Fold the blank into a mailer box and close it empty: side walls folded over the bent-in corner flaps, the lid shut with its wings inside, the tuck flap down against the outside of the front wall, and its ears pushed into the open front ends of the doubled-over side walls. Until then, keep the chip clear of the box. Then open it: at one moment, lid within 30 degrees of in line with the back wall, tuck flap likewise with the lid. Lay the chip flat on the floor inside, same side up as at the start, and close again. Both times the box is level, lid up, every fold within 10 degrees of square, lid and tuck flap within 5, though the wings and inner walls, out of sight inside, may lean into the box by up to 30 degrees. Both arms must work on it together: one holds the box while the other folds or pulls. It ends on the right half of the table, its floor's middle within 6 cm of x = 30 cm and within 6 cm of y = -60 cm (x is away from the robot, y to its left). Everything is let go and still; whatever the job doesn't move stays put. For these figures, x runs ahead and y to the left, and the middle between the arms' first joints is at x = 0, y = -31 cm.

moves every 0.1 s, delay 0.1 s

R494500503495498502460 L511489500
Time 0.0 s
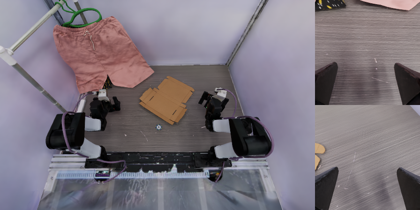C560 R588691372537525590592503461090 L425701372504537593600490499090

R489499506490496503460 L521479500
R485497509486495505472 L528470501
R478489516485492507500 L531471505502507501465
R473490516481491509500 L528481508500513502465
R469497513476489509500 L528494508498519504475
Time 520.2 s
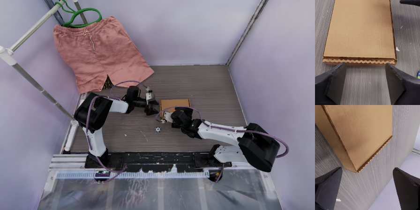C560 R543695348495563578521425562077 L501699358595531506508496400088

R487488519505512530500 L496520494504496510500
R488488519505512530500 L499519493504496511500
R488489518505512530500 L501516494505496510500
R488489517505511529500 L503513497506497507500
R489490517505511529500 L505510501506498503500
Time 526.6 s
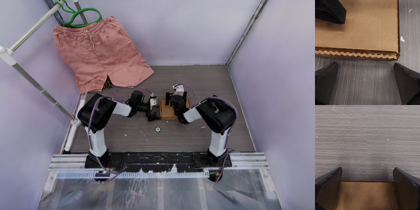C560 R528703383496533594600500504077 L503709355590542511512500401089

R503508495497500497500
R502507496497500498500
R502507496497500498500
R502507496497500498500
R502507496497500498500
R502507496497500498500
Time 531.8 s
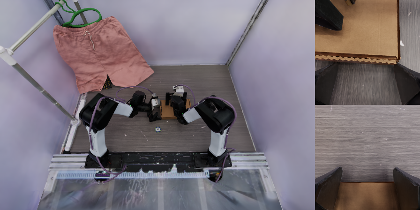C560 R529704384499532595600499502077 L505709355590543511512500401089

R500513499496498499500
R500513499496498499500
R500513499496498499500
R500513499496498499500
R500513499496498499500
R500513499496498499500
R500513499496498499500
R500513499496498499500
R500513499496498499500 L500500499
R500513499496498499500 L500499499
R500513499496498499500 L500499498
R500512499496498499500 L501499497
R500512499496498499500 L501499496
R500512499496498499500 L501499495
R500513499496498499500 L501498494
R500513499496498499500 L501498493
R500512499496498499500 L501498493
R500513499496498499500 L501499493
R500513499496498499500 L501499493
R500512499496498499500 L500499493
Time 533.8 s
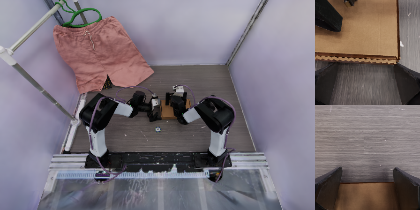C560 R529704384499531595600499501078 L505709354590542511512500401089

R499512499496498499500 L500500494
R499513499496498500500 L499501494
R499512499496498500500 L498504495
R499512499496498500500 L497505496
R499512499496498500500 L498505496
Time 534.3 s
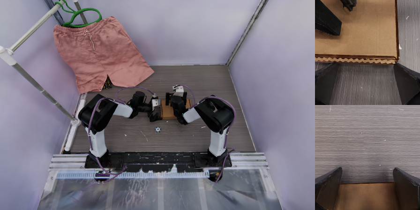C560 R529704384499531595600498501078 L506708354590541512512502401089

R499512499496498500500 L498505496
R499512499496498500500 L498505496
R499513499496498500500 L498505496
R499512499496498500500 L498505496
R499512499496498500500 L498505496
R499512499496498500500 L498504497
R499512499496498500500 L498504498
R499512499496498500500 L498503498
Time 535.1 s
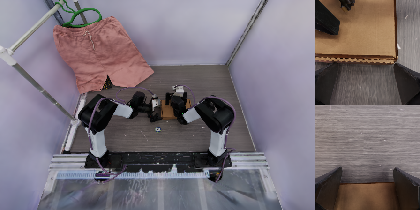C560 R529704384499531595600498501078 L506708353590542511512501401089

R499512499496498500500 L498503499
R499512499496498500500 L498503499
R499512499496498500500 L499502499
R499512499496498500500
R499512499496498500500
R499512499496498500500
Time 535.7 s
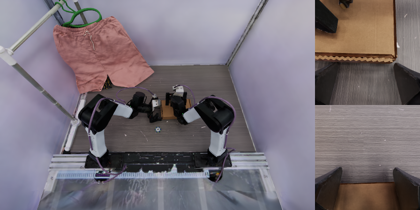C560 R529704384499531595600498501078 L505709353590543511512500401089

R499512499496498500500
R499513499496498500500 L499500501
R499513499496498499500 L498501500
R499514500496498499500 L498501502500499499500
R499515500496498499500 L499501502500498499500
R499515500496498499500 L499501503
R499516500496498498500 L500500504501497499500
R499516499495498498500 L500500507501497499500
R499516499495498498500 L500500507501497499500
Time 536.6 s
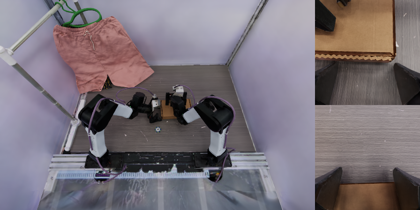C560 R529704384499530595600498501078 L505709352590543511512499401089

R499516498495498498500 L500501507501497500500
R499516498495498498500 L500501506502497500500
R499516498495498498500 L500501506502497500500
R499516498495498498500 L499501507502497500500
R499516498495498498500 L499501507502497500500
R499516498495498498500 L499502506
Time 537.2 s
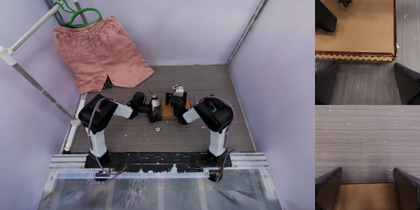C560 R529704384499530595600498501078 L505708353590542512514500401089

R499516498495498498500 L500502504
R499516498495498498500 L499503502
R499516498494498498500 L499503500
R499516498494498498500 L500503500
R499516498494498498500 L500502500
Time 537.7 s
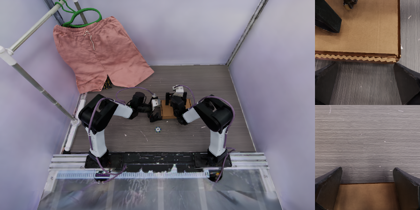C560 R529704384499530595600498501078 L505709354590542514515501401089

R499516498495498498500
R499516498494498498500
R499516498494498498500
R499516498494498498500
R499516498495498498500
R499516497495498498500
R499516497495498498500
R499516496494498498500
R499516496494498498500
R499516496494498498500
R499516496494498498500
R499516496494498498500
R499516496494498498500
R499517496494498498500
R499516496494498498500
R499516496494498498500
R499516496494498498500
R499516496494498498500
R499516496494498498500
R499516496494498498500 L500498500
R499516496494498498500 L501497501
R499516496494498498500 L501495501
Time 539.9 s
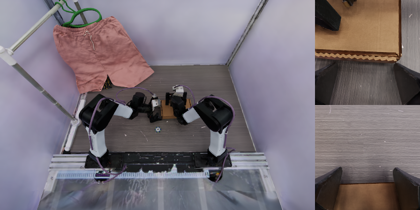C560 R529704384499530595600498501078 L505709354589543514515500401089

R499516496494498498500 L502495502
R499516496494498498500 L503494502
R499516496494498498500 L504493503
R499516496494498498500 L505493504
R499516496494498498500 L505493505
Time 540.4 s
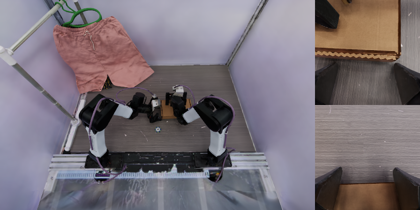C560 R529704384499530595600498501078 L505710353589543514515499401089

R499516496494498498500 L505493505
R499516496494498498500 L505494504
R499516496494498498500 L504495503
R499517496494498498500 L504496503
R499516496494498498500 L503496502
R499516496494498499500 L503496503
R499516496494498499500 L503496502
R499516496494498498500 L503496502
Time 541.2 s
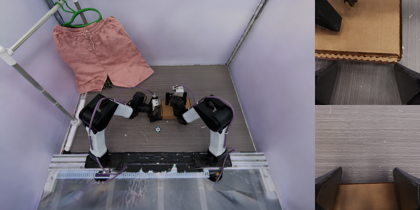C560 R529704384500530595600498501078 L505709354589543514516499401089

R499516496494498498500 L503496502
R499516496494498498500 L503496502
R499516496494498498500 L503496502
R499516496494498498500 L503496502
R499516496494498498500 L503496502
R499516496494498498500 L503496502
R499516496494498499500 L502497502
R499516496494498499500 L501497503
R499516496494497499500 L500497503
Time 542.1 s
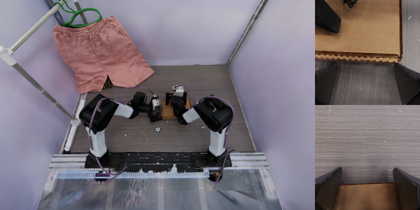C560 R529704384500530595600498501078 L506709354589543514515499401089

R498516496494497499500 L500497503
R498516496495497499500 L500497503
R498516496494497499500 L500497503
R498516496494497499500 L501497503
R498516496494497499500 L500497503
R498516496494497499500 L500498503
R498516496494497499500 L501497503
R498516496494497499500 L500498502
R498516496495497499500 L500498502
R498516496494497499500 L501498502
R498516496494497499500 L501498502
R499517496494497498500 L498498501
R499518495493497498500 L496498500
R499513495493497498500 L494499498
R499508495492497497500 L492500497
R499502496493497498500 L493500496
R498496497493497498500 L493500495
R498491498494497498500 L493501495
R497487500496497499500 L493502495
R496482502498497499500 L492503495
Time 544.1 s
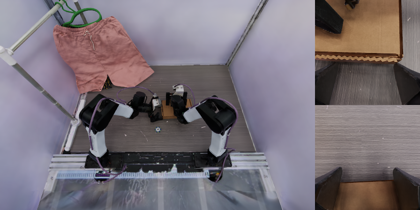C560 R530703383501535593600497500078 L507708354590541513514500401089

R495478504500497500500 L491504495
R494478506502497501500 L491505495
R492478508503496502500 L492507495498499502500
R490478502504495502500 L493508496497500502500
R489478497505494503500 L495509495497500502500
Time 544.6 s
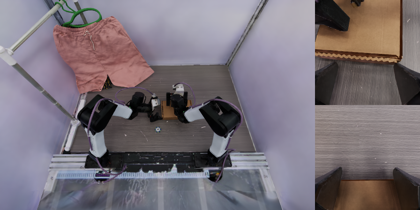C560 R531703381501539592600495501078 L505707354590540515516503401089

R490478497506494503500 L497508495497501502500
R489478494506494503500 L498507495497501502500
R488479494506494503500 L499506496497501502500
R487480493506493503500 L499505497497500502500
R488481495506494503500 L499504497
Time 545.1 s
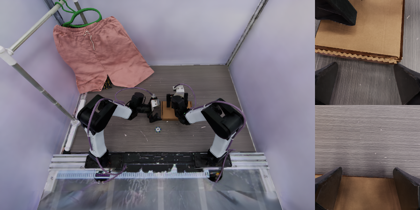C560 R531702377500539592600495503078 L505708353590542514515501401089

R489485498506494503500 L500502499
R489488501505495503500
R489491501505495503500
R489492502505495503500
R490492502504495502500
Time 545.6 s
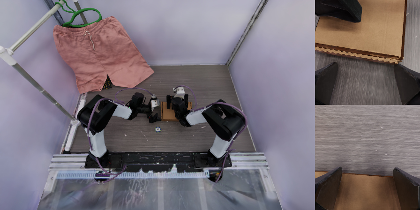C560 R531702376499538593600495503078 L504709353589543514515500401089

R490493502503495502500
R490493502503495501500
R490493502503495501500
R490493502503495501500
R490493502503495501500
R490493502503495501500
R490493502503496501500
R491494502502496502500
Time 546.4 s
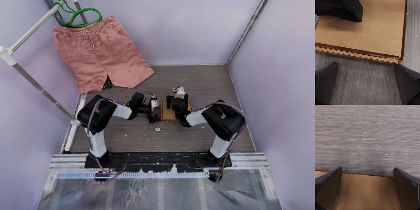C560 R530702376498537593600495505078 L504709353589543514515500401089

R492494503502497502500
R494495503502498503500
R497495504
R499495504
R501495503
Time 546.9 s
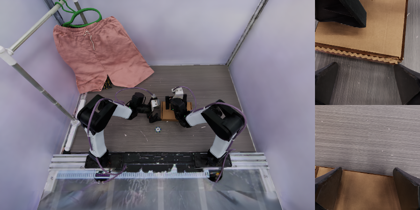C560 R528702376493537593599496509078 L504709353589543514516500401089

R501495503
R502495503
R502495503
R502495503
R502495503
R502495503
R502495503
R502496503
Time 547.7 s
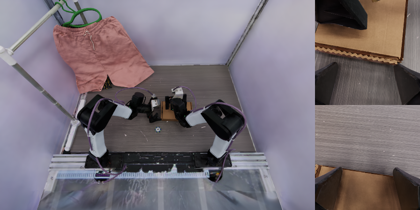C560 R527702376492537593599496510078 L504708353589543514516500401089

R502496502
R502497502
R502497502
R501498501
R500498501
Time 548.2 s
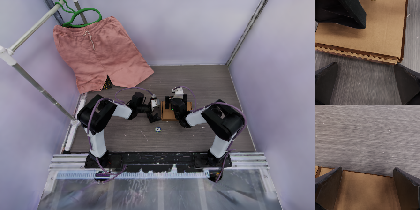C560 R528701376493536593600496509078 L504708353589543514516501401089

hold
R504496498500501500500 L500501498
R507493495499502499500 L500501498
R510493493500507499500 L500502498
R511495492499511499500 L499502499
R510500491499513499500 L499502499
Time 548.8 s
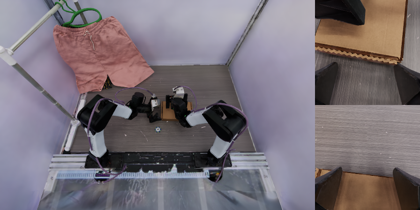C560 R529698376498534594600498503078 L505708353589542515516501401089

R506504489498512498500 L499502499
R501501492498507499500 L499502498
R499499496499503499500 L499502498
R498500500 L499502498
R497502501 L500502498
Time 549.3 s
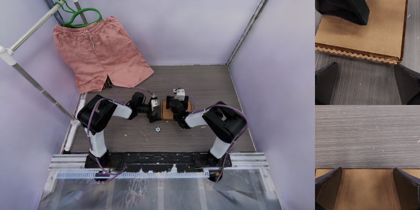C560 R531700374506535594600497495078 L505708353589542515516501401089

R496504501 L500502498
R496507501 L499502498
R496509500 L499502499
R497510500
R497510499 L500501498
R497510499
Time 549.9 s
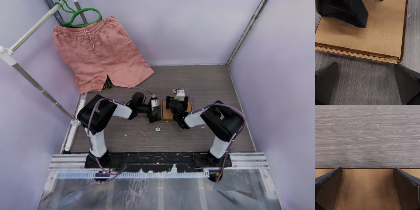C560 R531701374506534594600497494078 L504708353589542515516501401089

R498512498
R499513497
R499513496 L498500499
R500513494497499498500 L497500499
R501513493496499497500 L496501497500501500500
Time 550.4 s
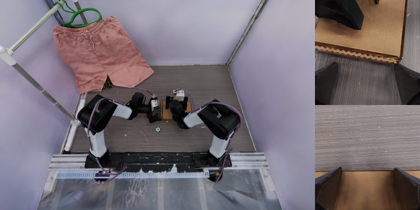C560 R530702375506532594600499494078 L504709353589543514516500401089

R501513493496499497500 L497500496500502499500
R501513493496499497500 L498500496500506499500
R501513493496499497500 L500500497500509499500
R501513493496498497500 L502499500500511499500
R501513493496499497500 L504499503500511499500
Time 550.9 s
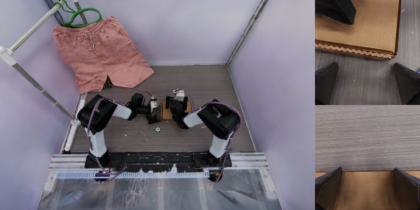C560 R530702375507532594600499493078 L503710351590542509511499401089

R501512493496498497500 L504498505500508500500
R501512493496498497500 L502497505501505500500
R501512494496498497500 L501497503
R501512494496498497500 L501497503
R501512494495498497500 L501497503
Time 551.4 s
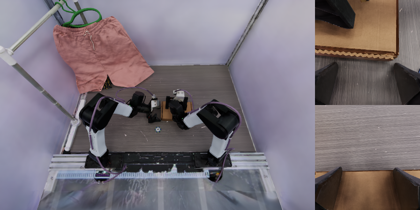C560 R530702375507531595600499493078 L504710352591542505506499400089

R502511494495499497500 L501497503
R502511494495499497500 L501497503
R502511494495499497500 L501497503
R502511494495499497500 L500498503
R502511494495499497500 L500499502
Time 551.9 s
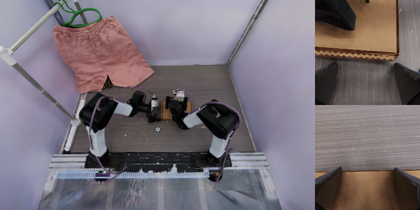C560 R530702375507531595600499493078 L504709352591542504504499400089

R502511494495499497500
R502511494495499497500
R502511494495499497500
R502511494495499497500
R502512495495499496500 L501499501
R502512495495499494500 L502499502
R502513495495499493500 L502499502
R502513495495499492500 L502499502
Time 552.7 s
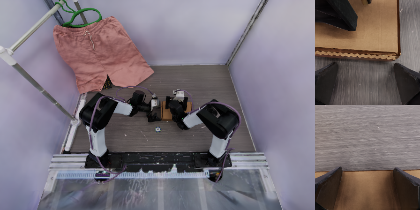C560 R530702375507531595600499492078 L505709353591542503504500400089

R502513496495498492500 L502499501
R501513496495498492500 L502499501
R501513497495498492500 L502500501
R501513497494498492500
R501513497494497492500
